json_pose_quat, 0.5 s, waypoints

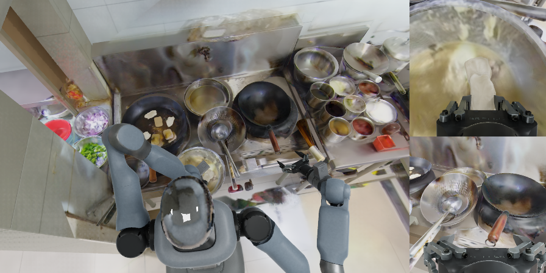R 309 -465 294, 77 28 -58, 36 -93 4, 103. L 291 -51 91, 19 -21 -96, -81 -59 -3, 40. Camera -86 -47 1329, 47 -3 -88, -10 -99 -2
{"right": {"position": [0.309, -0.465, 0.294], "rotation": [0.067, -0.871, -0.173, -0.455], "gripper": 0.103}, "left": {"position": [0.291, -0.051, 0.091], "rotation": [0.051, 0.882, -0.449, 0.131], "gripper": 0.040}}

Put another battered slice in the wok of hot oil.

{"left": {"position": [0.321, -0.026, 0.200], "rotation": [0.050, 0.881, -0.453, 0.129], "gripper": 0.036}}
